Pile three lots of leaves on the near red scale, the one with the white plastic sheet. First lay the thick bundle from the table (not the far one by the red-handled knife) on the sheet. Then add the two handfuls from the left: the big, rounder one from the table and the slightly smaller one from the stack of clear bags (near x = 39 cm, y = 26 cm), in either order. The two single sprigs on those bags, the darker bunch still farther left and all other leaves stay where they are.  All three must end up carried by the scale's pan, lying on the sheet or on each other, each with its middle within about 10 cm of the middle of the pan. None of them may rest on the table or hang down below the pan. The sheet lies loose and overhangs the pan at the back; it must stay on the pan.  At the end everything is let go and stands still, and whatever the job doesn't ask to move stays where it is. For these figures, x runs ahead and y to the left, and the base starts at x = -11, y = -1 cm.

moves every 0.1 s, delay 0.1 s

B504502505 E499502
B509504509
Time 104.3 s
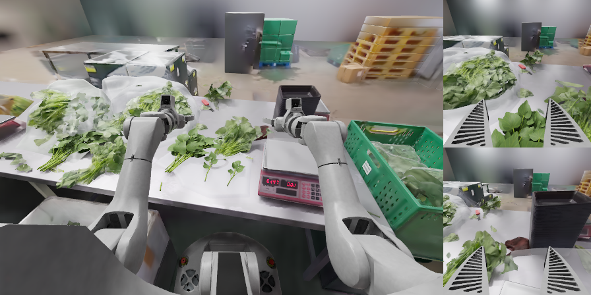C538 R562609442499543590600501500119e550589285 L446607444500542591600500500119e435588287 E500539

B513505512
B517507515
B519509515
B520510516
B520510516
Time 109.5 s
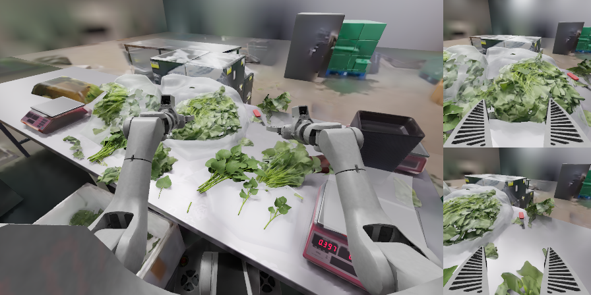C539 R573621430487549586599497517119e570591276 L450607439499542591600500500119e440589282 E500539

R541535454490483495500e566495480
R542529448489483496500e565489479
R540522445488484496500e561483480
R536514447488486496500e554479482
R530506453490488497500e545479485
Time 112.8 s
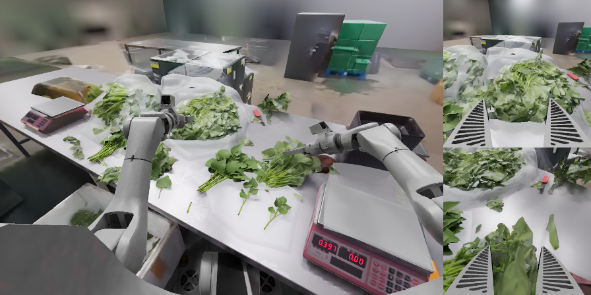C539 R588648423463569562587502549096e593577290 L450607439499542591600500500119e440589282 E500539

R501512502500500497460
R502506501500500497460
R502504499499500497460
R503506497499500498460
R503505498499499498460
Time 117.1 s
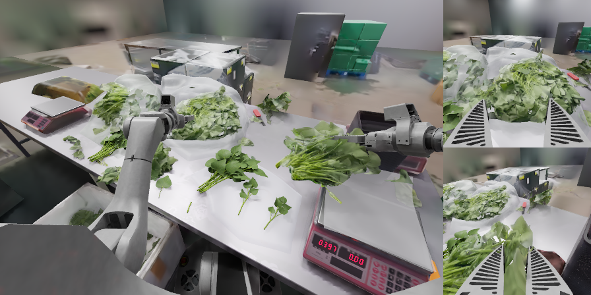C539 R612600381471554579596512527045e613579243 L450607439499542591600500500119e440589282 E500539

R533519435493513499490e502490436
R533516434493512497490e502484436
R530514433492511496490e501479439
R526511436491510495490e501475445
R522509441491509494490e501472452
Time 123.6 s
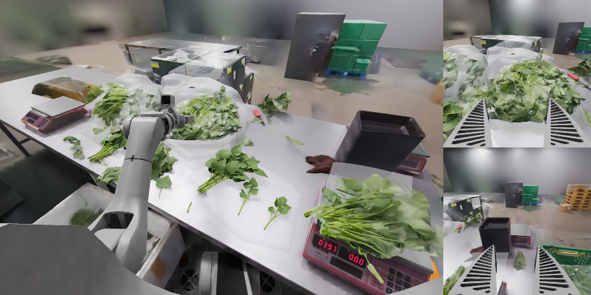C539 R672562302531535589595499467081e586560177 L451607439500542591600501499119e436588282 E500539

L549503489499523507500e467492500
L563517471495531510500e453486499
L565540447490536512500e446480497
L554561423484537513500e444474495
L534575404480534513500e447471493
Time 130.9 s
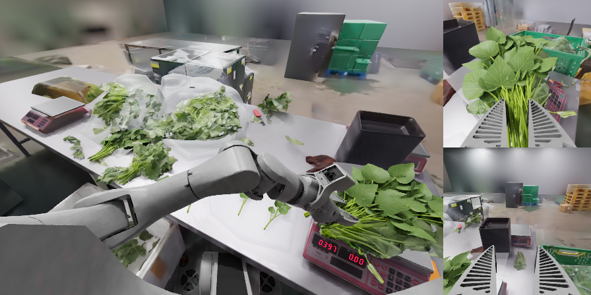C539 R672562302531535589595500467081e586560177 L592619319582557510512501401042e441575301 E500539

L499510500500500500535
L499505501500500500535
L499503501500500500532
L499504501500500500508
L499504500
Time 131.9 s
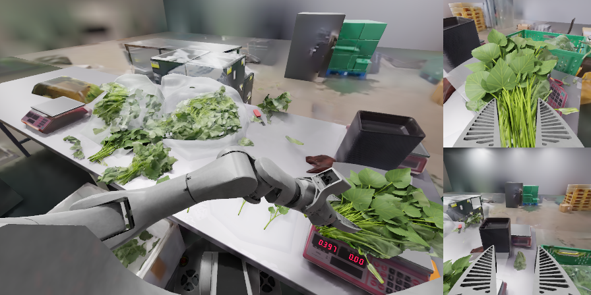C539 R672562302531535589595500467081e586560177 L591618319582556510512501401082e439575300 E500539

L484474497500500501513
L486478497500500501514e490491506
L489483497500500500508e490490507
L492490502501499500505
L496496503
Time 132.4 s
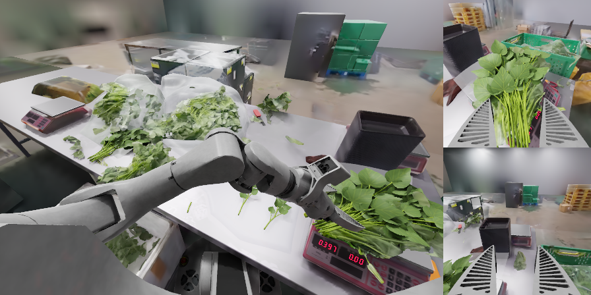C539 R672562302531535589595500467081e586560177 L585609318582557511512501401099e435573302 E500539

hold
hold
hold
L498498509500498499500e498500500
L493495536500491498500e495502497
L483494572500481496500e491505492
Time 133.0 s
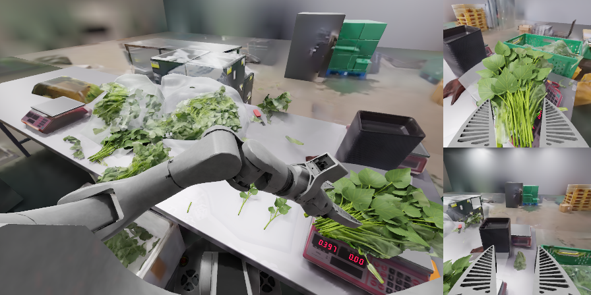C539 R672562302531535589595500467081e586560177 L584608324582556515517502402099e433573300 E500539

L465497602499472495500e487508486
L439503624498465495500e483511481
L408512635497459496500e480512477
L376524632496454497500e478512473
L417521574497472499500e486508482
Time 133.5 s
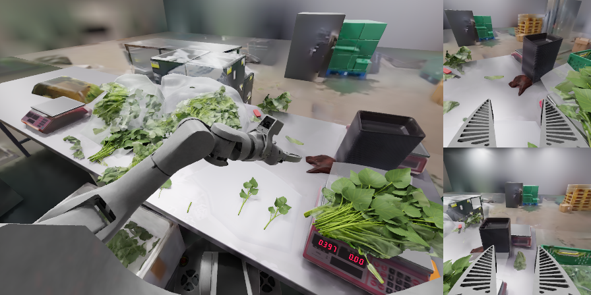C539 R672562302531535589595500467081e586560177 L546607388560550563574497432099e426577293 E500539

L399528563496471499500e485508480
L348535575495460500500e481508474
L385531549496471501500e486506481
L386536526495473501500e487506480
L345539523494463502500e484505475
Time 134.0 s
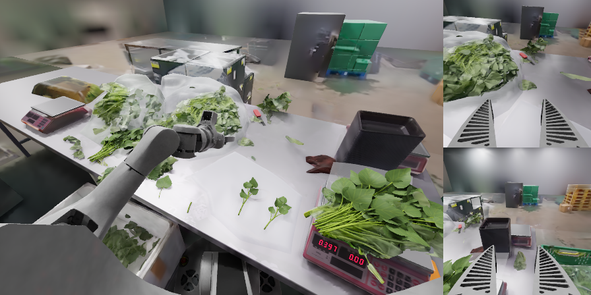C539 R672562302531535589595500467081e586560177 L491619416522554581597494478099e418580283 E500539

L385532511495473503500e488503482
L403532494495478502500e490503482
L383530488495474502500e488503479
L384531481495474503500e488502480
L435522482496485501500e493502487
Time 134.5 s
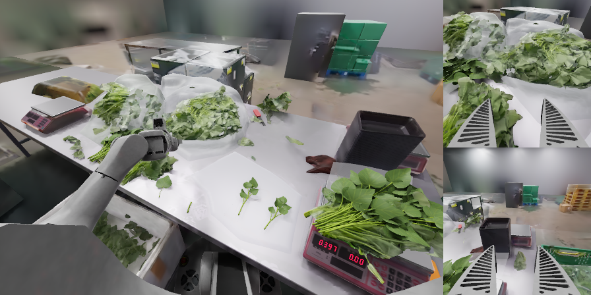C539 R672562302531535589595500467081e586560177 L426635416477561576596500529099e413581275 E500539

L474510491498494500500e497501493
L494504497
L499503499
L499502499
hold
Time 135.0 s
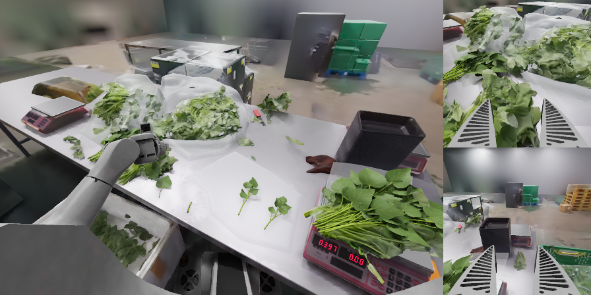C539 R672562302531535589595500467081e586560177 L422636414474562574595500532099e412581273 E500539

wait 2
L498507507
L496513514500499500500
L494512522501498500500
L495511525502498500500
L495511525501498500500
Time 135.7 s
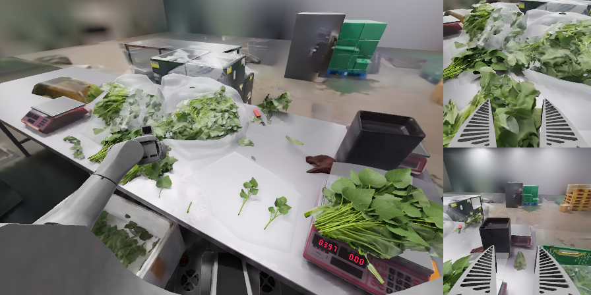C539 R672562302531535589595500467081e586560177 L419643420473562573594500534100e414581277 E500539

L496511523501498500500
L497509519e512499515
L499508514e510500511
L501510510
L500510509
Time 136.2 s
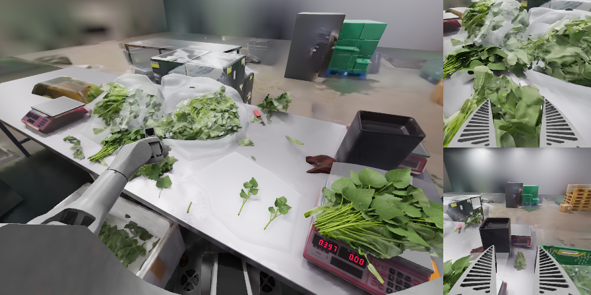C539 R672562302531535589595500467081e586560177 L417650427472562573593500536100e418580284 E500539

L500510508
L500510507
L501505505501499500460
L502500504501499500460
L505499502500500500460
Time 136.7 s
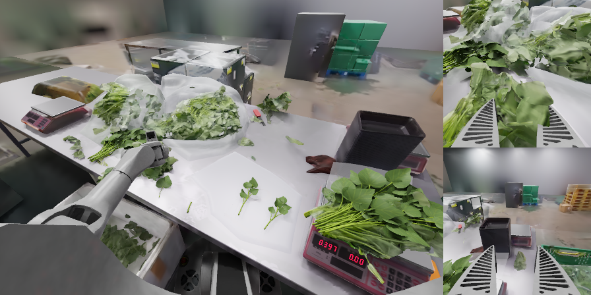C539 R672562302531535589595500467081e586560177 L417654429471561574593499537060e419579286 E500539

L501501500499501501460
L500501499499501501460
L500501499500500501460
L500501500500500501460
L500492499
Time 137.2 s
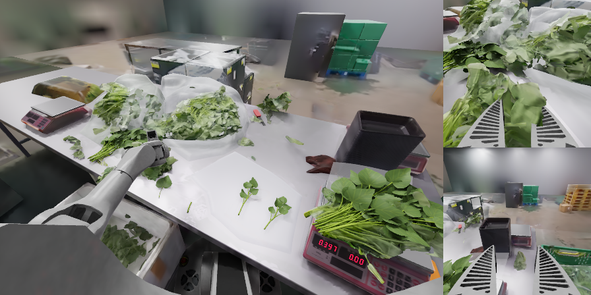C539 R672562302531535589595500467081e586560177 L417654429471561573593500537055e419579286 E500539

L501482499
L503468499
L506460499
L510459496
L514462494
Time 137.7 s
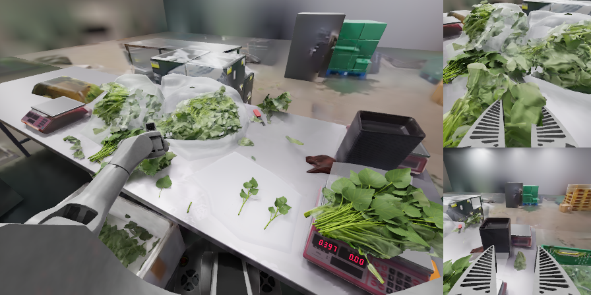C539 R672562302531535589595500467081e586560177 L419640427470562573593501537055e418579285 E500539

L515472493
L515480494
L510490497
L505496500e507505499
L502498501e506504499
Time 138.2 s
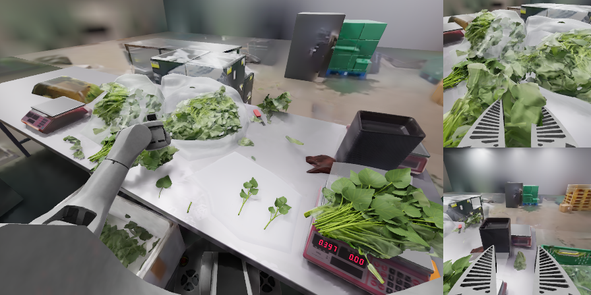C539 R672562302531535589595500467081e586560177 L423632425470561573593501537055e419580283 E500539

L504498501
L502498501
L501497501
L501498501
L500498502
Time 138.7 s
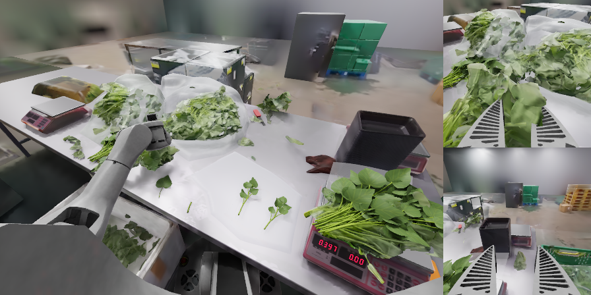C539 R672562302531535589595500467081e586560177 L424632425471562573593501536055e420581283 E500539

hold
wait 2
L511497504501502499490e501499502
L544488514503509498490e505499507
L592474524506519497490e511497514
L638458526510529496490e517495520
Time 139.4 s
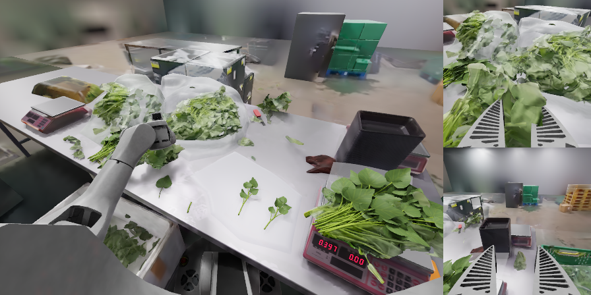C539 R672562302531535589595500467081e586560177 L441628429482559579597497524055e422581286 E500539

L675446515512536495490e521493523
L612462505508523497490e514495516
L625455490509526497490e517493518
L679444461511539496490e524490523
L637455465508530496490e519493517
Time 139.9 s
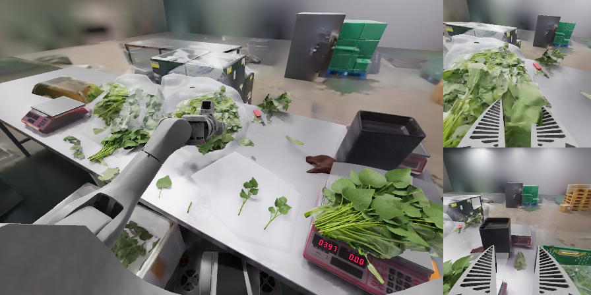C539 R672562302531535589595500467081e586560177 L521608424535545582593491465055e431578294 E500539

L626454445508530497490e519491517
L665454398510543499490e526488521
L621465418507532498490e520491515
L596469409507529499490e518490514
L612477362508540501490e524487516
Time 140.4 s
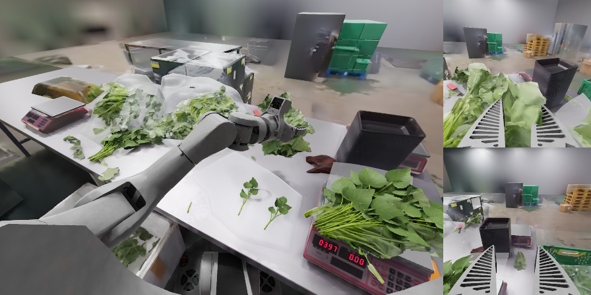C539 R672562302531535589595500467081e586560177 L580592387575535557562496421055e442574302 E500539

L580481393505530500490e518490512
L553487403505526501490e516490510
L553498372505532503490e519489510
L536498404503523502490e514492507
L518499428504518502490e510493506
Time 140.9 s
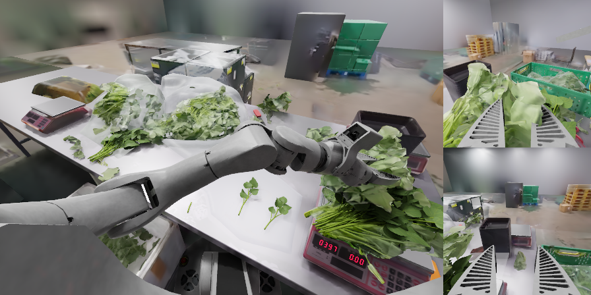C539 R672562302531535589595500467081e586560177 L613588326593535512512503401055e450570307 E500539

L513507423503519503490e510493505
L509505434502516502490e508495504
L503501477501506501490e503497502
L501499495
hold
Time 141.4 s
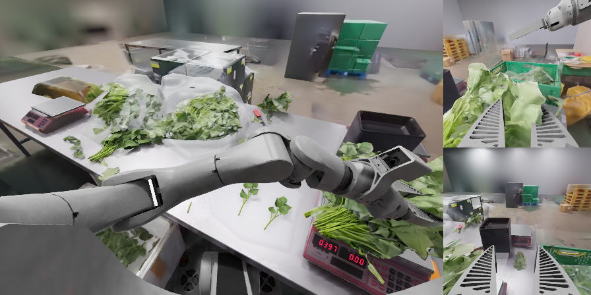C539 R672562302531535589595500467081e586560177 L617590304593537495492506400055e453568308 E500539

hold
hold
L498510501
L498520502
L498522502
L499518500
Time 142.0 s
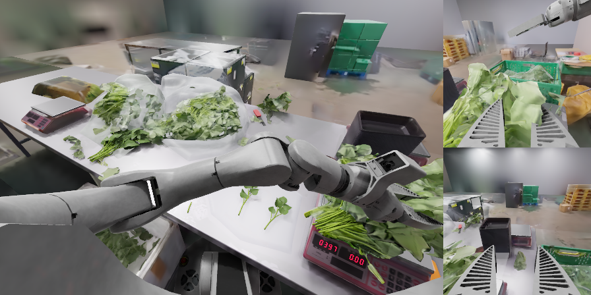C539 R672562302531535589595500467081e586560177 L616594305593537495492506400055e453569308 E500539

L499515499
L499515499
L499510500500499500535
L499505499500499500535
L500502499500500500531
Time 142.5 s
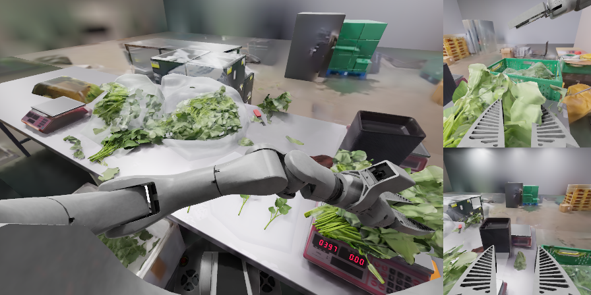C539 R672562302531535589595500467081e586560177 L616599305593537496493506400081e452570306 E500539

L500502499500500500507
L499503499
L499503499
hold
L497490500
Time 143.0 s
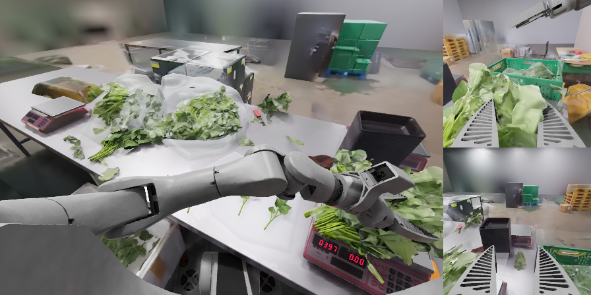C539 R672562302531535589595500467081e586560177 L616599305593537496493506400087e451570307 E500539

L494480501
L485469502
L479463502
L469463503501500500517
L462467503501500501517
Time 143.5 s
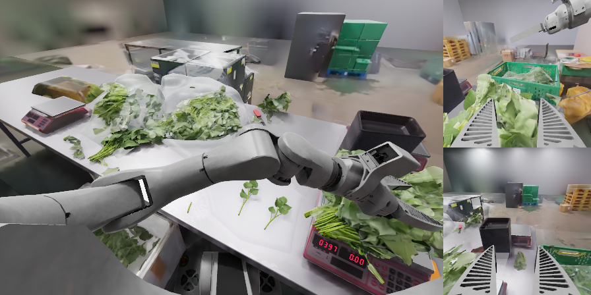C539 R672562302531535589595500467081e586560177 L606582306593536496493506400097e445567308 E500539

L460473504500500501521
L462477503500500501513
L470484501500500501513
L477489500500501501508
L488495499500501501505
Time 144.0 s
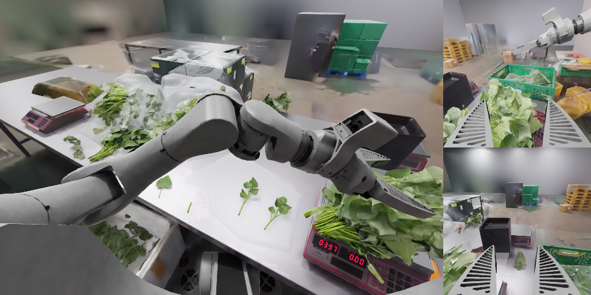C539 R672562302531535589595500467081e586560177 L592572308593537496493507400118e435565308 E500539

L495500499
L499500498
hold
hold
hold
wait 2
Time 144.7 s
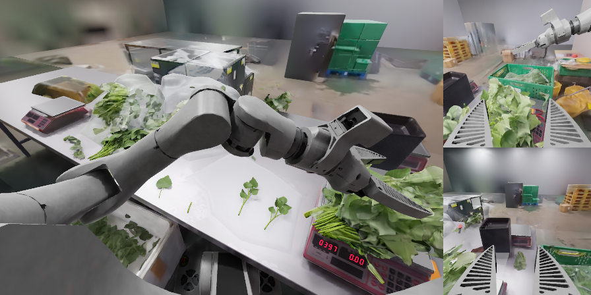C539 R672562302531535589595500467081e586560177 L591572307593537496493507400118e433564308 E500539

hold
hold
hold
hold
hold
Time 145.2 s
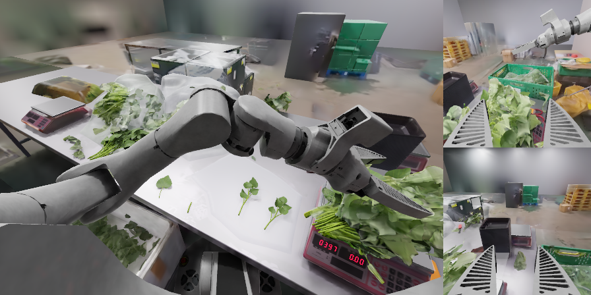C539 R672562302531535589595500467081e586560177 L591572307593537496493507400118e433564309 E500539

hold
hold
hold
hold
hold
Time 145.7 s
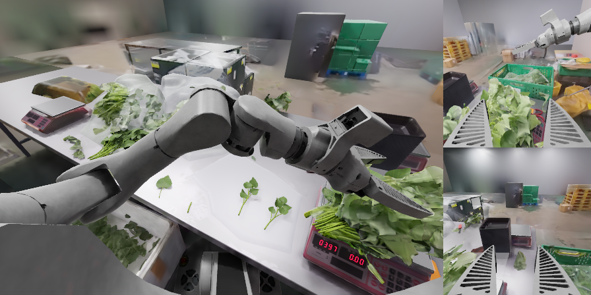C539 R672562302531535589595500467081e586560177 L591572307593537496493507400118e433564309 E500539

done
